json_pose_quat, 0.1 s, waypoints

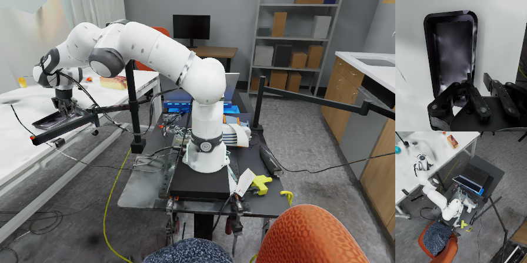R 744 -324 47, 24 -5 -97, -94 23 -25, 32. Camera 2 737 563, 4 -87 -48, -100 -5 1
{"arm": {"position": [0.744, -0.324, 0.047], "rotation": [0.081, -0.612, 0.781, -0.097], "gripper": 0.032}}

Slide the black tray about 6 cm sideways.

{"arm": {"position": [0.754, -0.330, 0.033], "rotation": [0.087, -0.613, 0.778, -0.111]}}
